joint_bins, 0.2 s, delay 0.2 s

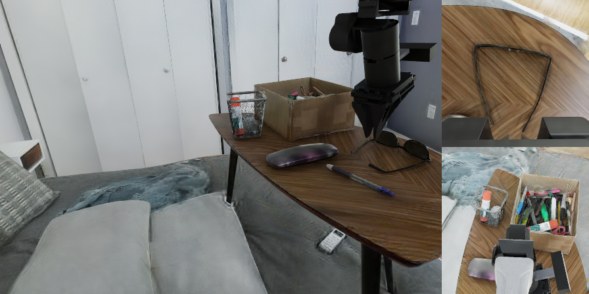R joints 6 115 95 -69 18 81, 380 31 80, 6 -30 -95, -97 -26 2, 14. Camera -58 474 304, 88 -26 -39, -31 -95 -6

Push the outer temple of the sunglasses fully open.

130 132 125 129 128 145 31
